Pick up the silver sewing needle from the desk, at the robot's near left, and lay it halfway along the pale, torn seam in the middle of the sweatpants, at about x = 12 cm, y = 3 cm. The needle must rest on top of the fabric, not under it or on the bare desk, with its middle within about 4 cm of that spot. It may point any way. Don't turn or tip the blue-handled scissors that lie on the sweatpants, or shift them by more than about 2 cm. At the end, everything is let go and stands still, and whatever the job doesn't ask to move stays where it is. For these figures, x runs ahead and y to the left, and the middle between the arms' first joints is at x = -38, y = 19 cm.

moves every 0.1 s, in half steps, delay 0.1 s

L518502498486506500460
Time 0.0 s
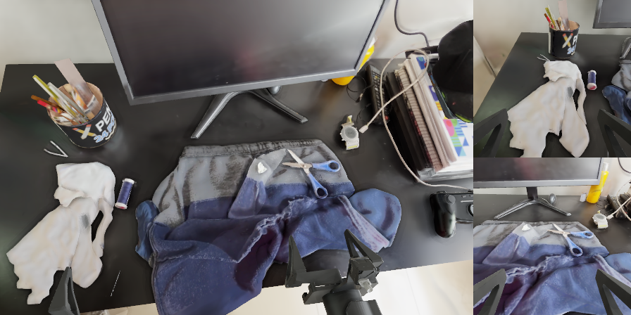C568 R554628267490535593599498511099e579626149 L441629252490537592599498511099e443626131

L531504494471510503460
L544488499473514505460
L544480503475514505460
L540490501473514503468
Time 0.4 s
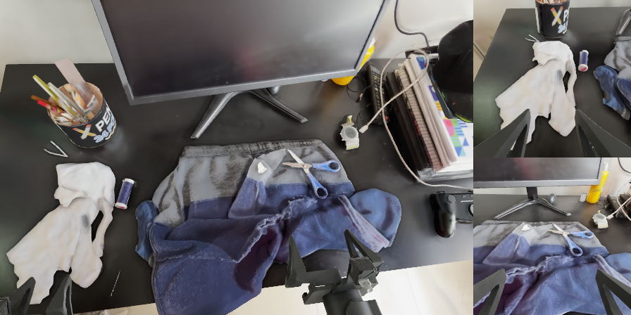C568 R554628267490535593599498511099e579626149 L447633249496556583600500505041e442626135

L540496501473514503483
L540500501473514505500
L542504503473514503500
L538514502471514503500
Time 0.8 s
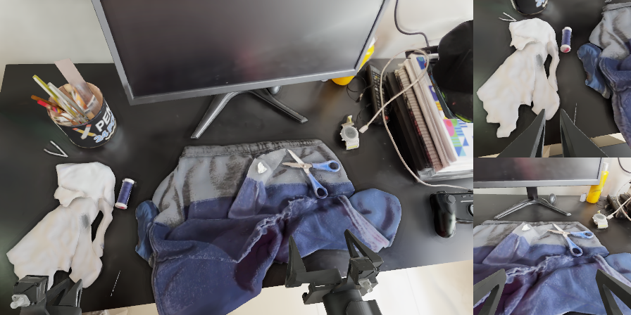C568 R554628267490535593599498511099e579626149 L456634248502573568600503494016e441626142

L536524500470512502500
L526518503482508500500
L524520503484508498500
L520524498478508499500
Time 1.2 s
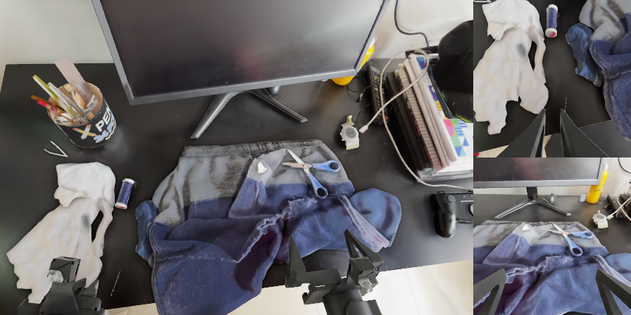C568 R554628267490535593599498511099e579626149 L460637248504584555599504486016e441626150

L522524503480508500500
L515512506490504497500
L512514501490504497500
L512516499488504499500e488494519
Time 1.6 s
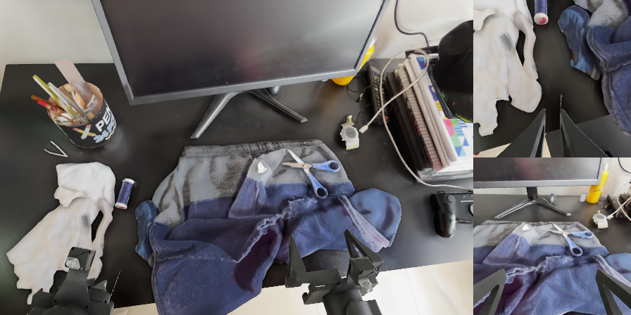C568 R554628267490535593599498511099e579626149 L462641247506589545598503481016e440625153

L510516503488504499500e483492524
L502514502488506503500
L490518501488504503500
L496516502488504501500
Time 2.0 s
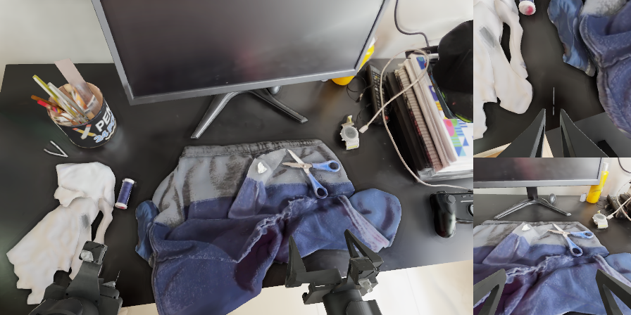C568 R554628267490535593599498511099e579626149 L465644247508592538597500478016e439625156

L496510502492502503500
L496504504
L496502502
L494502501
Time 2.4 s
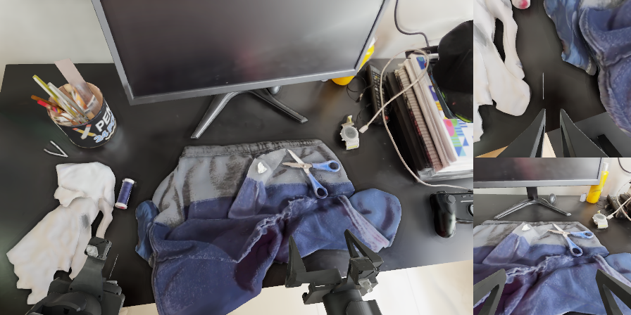C568 R554628267490535593599498511099e579626149 L465645247509594534597500476016e438624158

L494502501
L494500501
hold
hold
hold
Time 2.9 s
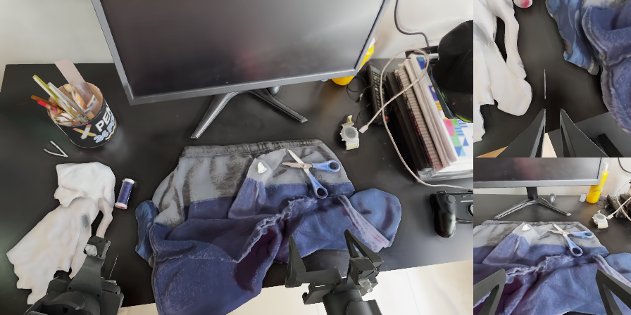C568 R554628267490535593599498511099e579626149 L464645247508594533597500476016e438624159

hold
L496512518
L496522532
L495522528
L498524516
L501528510
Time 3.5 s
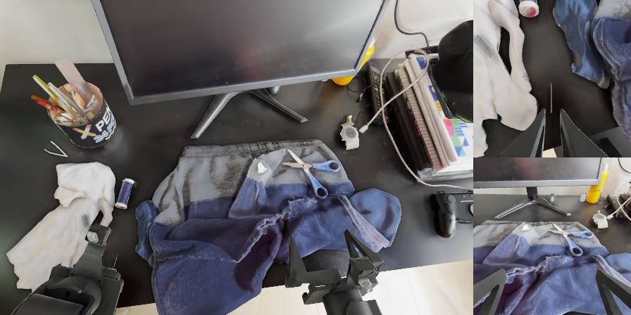C568 R554628267490535593599498511099e579626149 L463648252507594534597501477016e437623162

L503526508e485494508
L503520508e483494510
L499514506
L500514502
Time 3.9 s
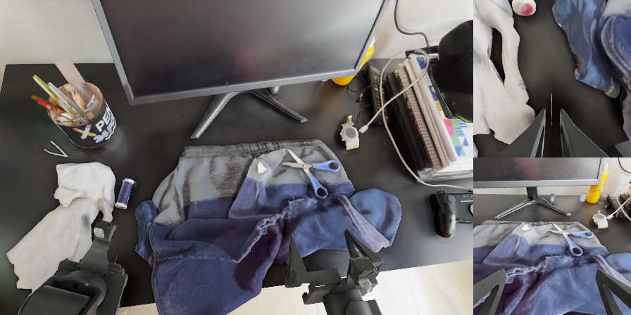C568 R554628267490535593599498511099e579626149 L463653254507594533597501476016e435622164

L504514500
L504516498
L504518498
L504512498
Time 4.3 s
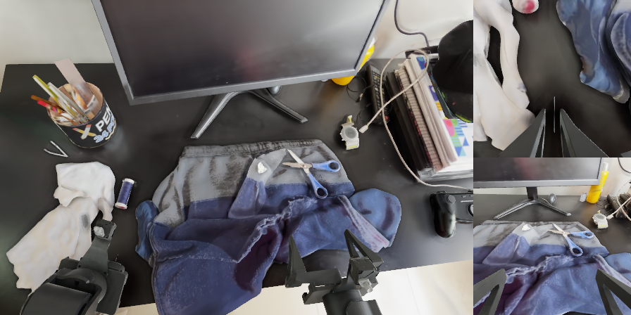C568 R554628267490535593599498511099e579626149 L463655255507594534597501476016e435622164

L505512495e490496501
L505512495e490496501
L503512494
L503512494
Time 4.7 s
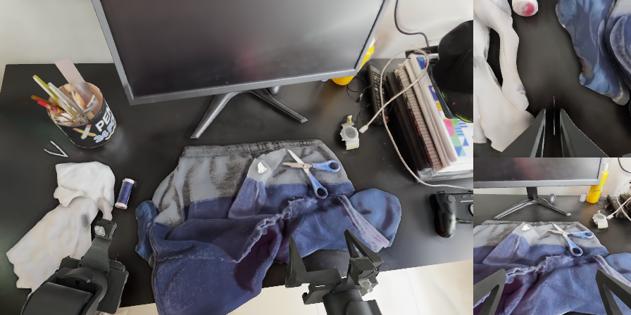C568 R554628267490535593599498511099e579626149 L463655255507594534597501476016e434621164

L503512494
L503512494
L503512494
L503512494
L503512494
L503512494
L503512494
L503512494
L503510494
L503510494498500500495
L503510494498500500495
L503510494498500498494
L500510496498498498495
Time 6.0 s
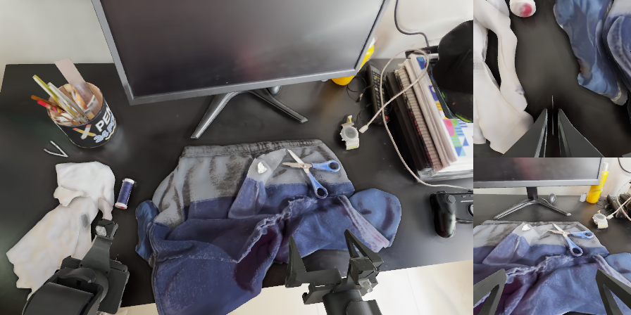C568 R554628267490535593599498511099e579626149 L463655255508593535597501475011e434621165

L498510496498498500495
L499510494496498500495
L499510492
L499510494
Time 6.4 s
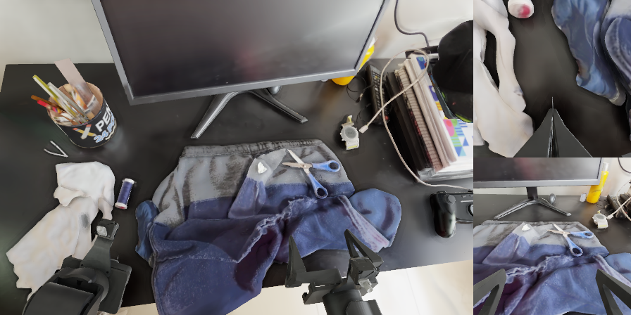C568 R554628267490535593599498511099e579626149 L464655255508593535597501475000e434621165

L501508494
L501508494
L501492494
L500476496
L506448501504508498500
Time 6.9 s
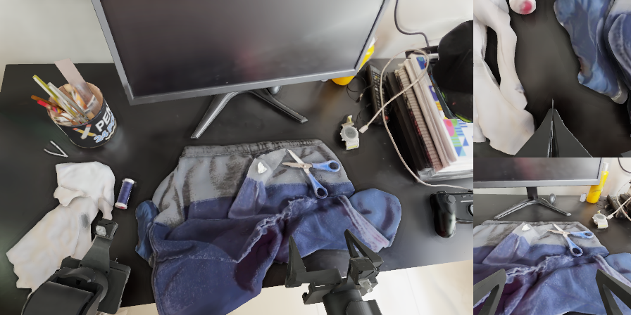C568 R554628267490535593599498511099e579626149 L463655255507594532597501476000e433621165

L511424505510518497500
L524408517515524496500
L539406527517526496500e469474545
L534438520512516497500e478480534
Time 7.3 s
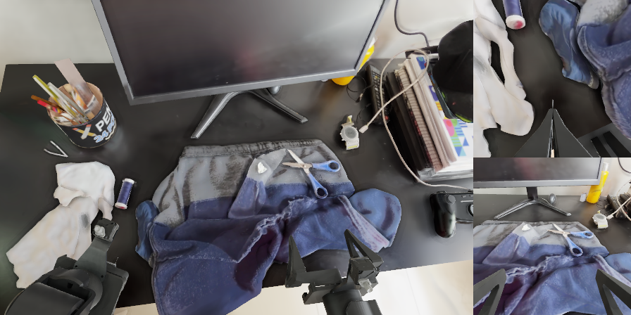C568 R554628267490535593599498511099e579626149 L467644254514594532594498465000e431620167

L511470507508508503500
L502492498
L498496498
L498496498
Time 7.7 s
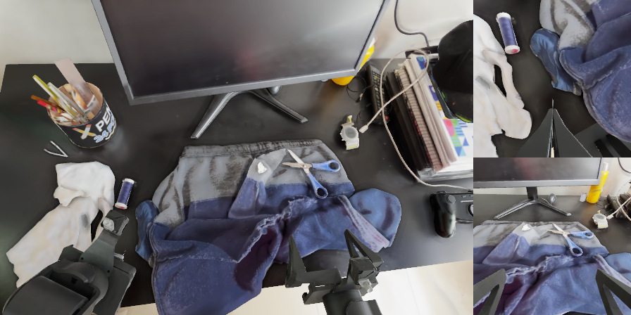C568 R554628267490535593599498511099e579626149 L470638257516592535591500459000e429617171

L498496498
L500496498
L502498496
hold
hold
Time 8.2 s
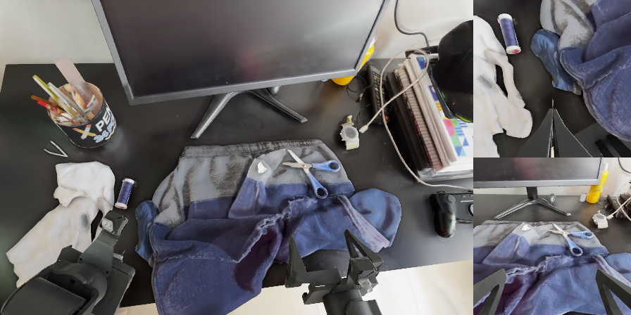C568 R554628267490535593599498511099e579626149 L470638257516592536591500459000e429617171

hold
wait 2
L529498507500508502500
L559494515500518502500
L568494518500520500500
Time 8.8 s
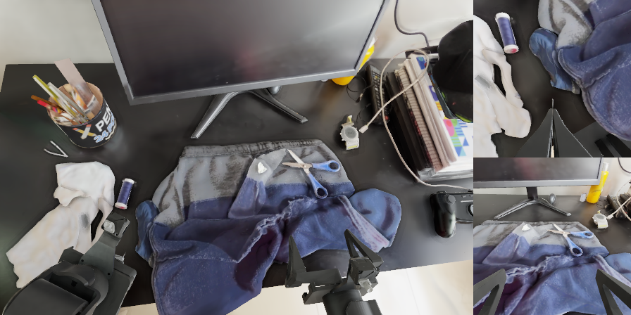C568 R554628267490535593599498511099e579626149 L471638256516592535590501457000e429617172

L577486527500520498500e515478560
L579490527498522500500e510472566
L579492529500524504500
L577494527498522502500
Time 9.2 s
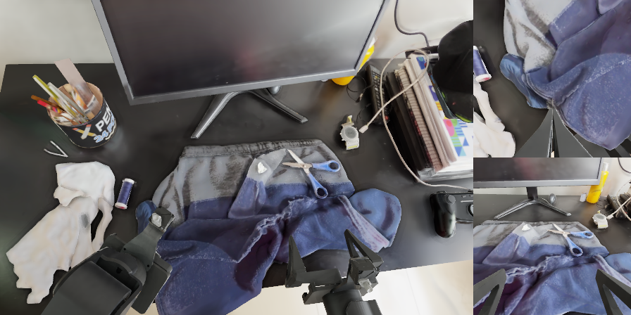C568 R554628267490535593599498511099e579626149 L484637260520593532583501445000e431614181

L592496523498524500500
L592494525498524498500e531466566
L586494526498524500500e526460569
L573496529499524506500
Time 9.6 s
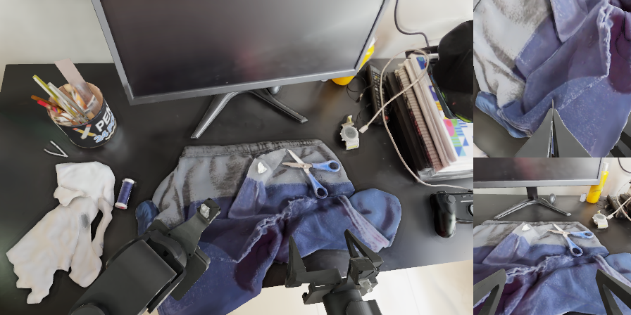C568 R554628267490535593599498511099e579626149 L499637263525593527573500432000e437610191

L582498526498522502500
L590500521498524500500
L588502520498524500500e547452564
L580502523498522502500e545444566
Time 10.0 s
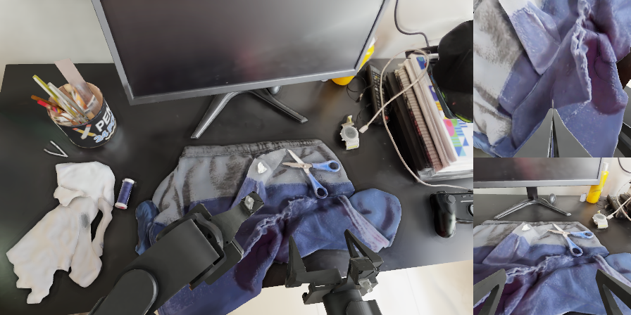C568 R554628267490535593599498511099e579626149 L514637267529593522562500421000e444604201

L567510526499520508500
L564512520498514504500
L559514513498512502500
L545512511498510502500
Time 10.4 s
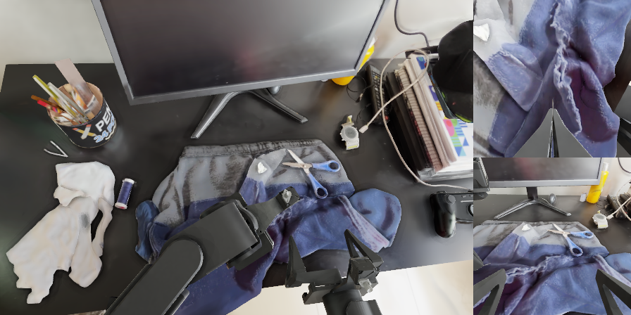C568 R554628267490535593599498511099e579626149 L526639271531593518552500414000e452596210

L529506511500506504500e525464531
L523506511e517468526
L515508510504504504500
L511512507
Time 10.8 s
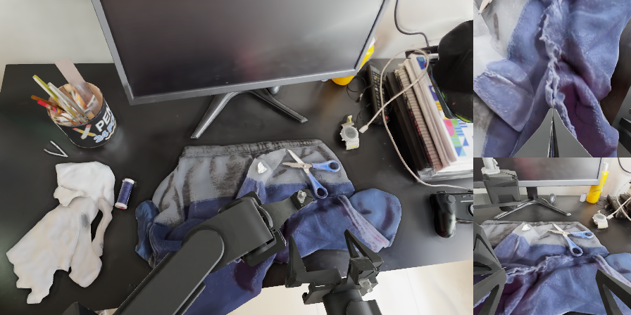C568 R554628267490535593599498511099e579626149 L531643272531594517549499413000e456592214

L518510502
L520506502
L522506503
L518506504e516480514
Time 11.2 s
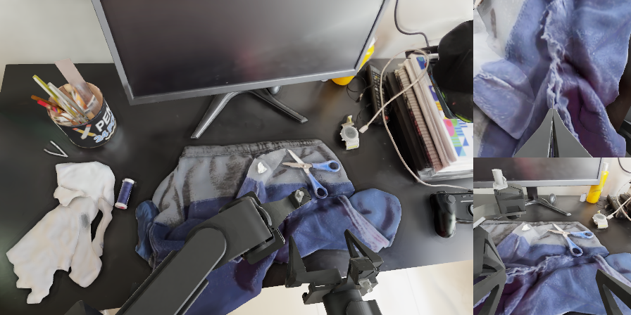C568 R554628267490535593599498511099e579626149 L532646273531594517549499413000e457591214

L516502502e513480514
L507494505
L505492507
L505492507
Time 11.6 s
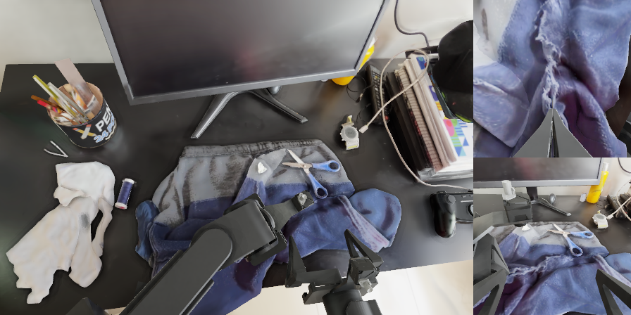C568 R554628267490535593599498511099e579626149 L533647272530594516548500412000e458590215

L505492507
L505492507
L507492505
L508494501
L508496499
L504498500
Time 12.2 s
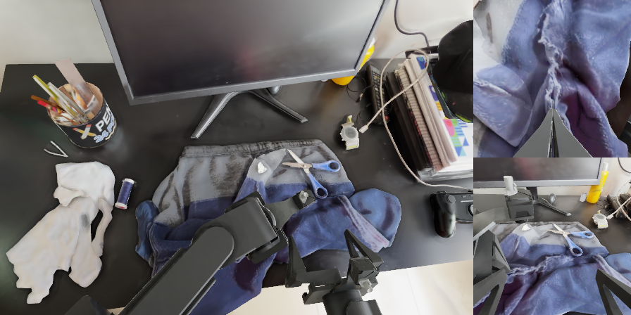C568 R554628267490535593599498511099e579626149 L533646273530594517548500412000e459589216

hold
hold
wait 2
L500500500500500500512
L500500500498500500512
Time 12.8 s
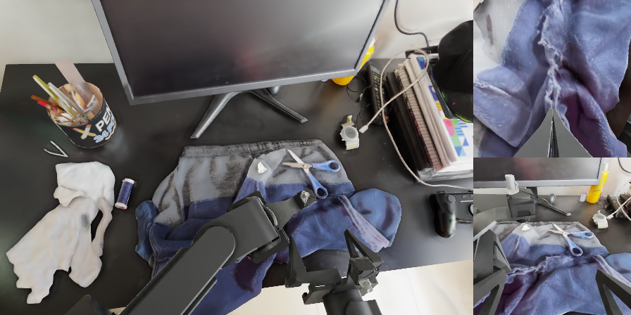C568 R554628267490535593599498511099e579626149 L533646273530594517548500412001e459589216

L500500500500500500509
hold
hold
hold
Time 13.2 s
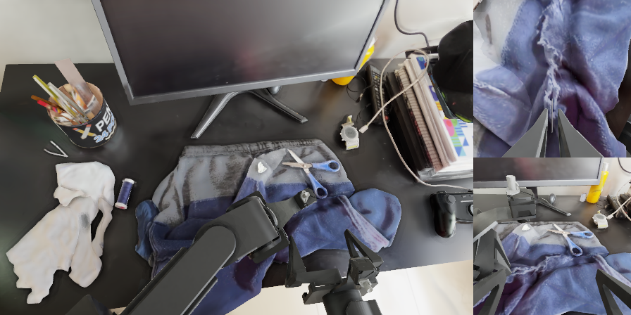C568 R554628267490535593599498511099e579626149 L533646273530594517548500412011e459589216

L498486500
L496472498
L490452497
L478440495
L453436492
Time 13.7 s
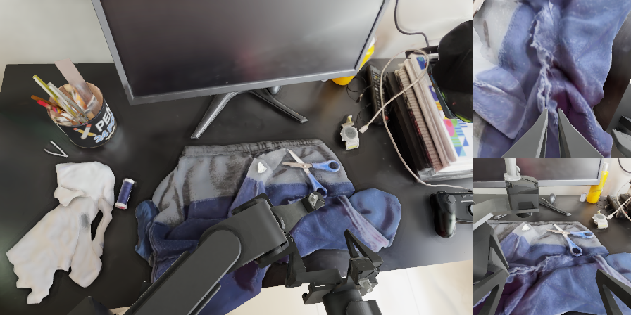C568 R554628267490535593599498511099e579626149 L534641271529595515546500411011e457589216

L439434487e422494497
L459460489e444494497
L476486501
hold
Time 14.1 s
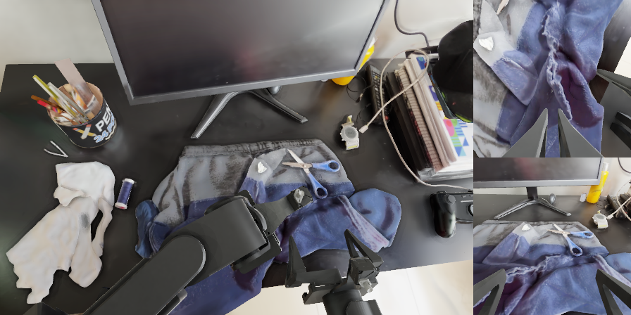C568 R554628267490535593599498511099e579626149 L526631269530594516548500412011e447588215

L500502496
L500502496
hold
hold
hold
